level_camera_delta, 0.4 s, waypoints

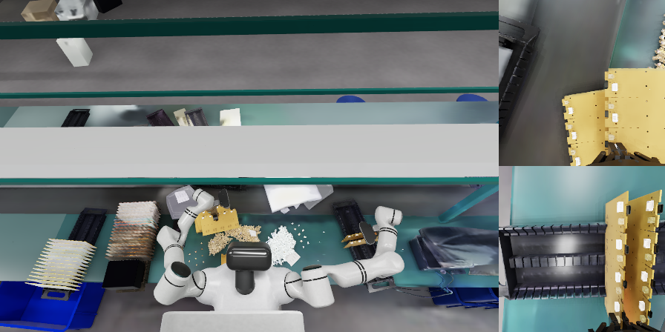R 614 1229 381, 27 96 4, -19 1 98, 8. L -216 1283 529, 6 99 15, 22 14 -97, 6. Camera 1346, -2 83 55, 100 3 0

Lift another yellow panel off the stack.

R495479499500500500514 L559474453522542493494
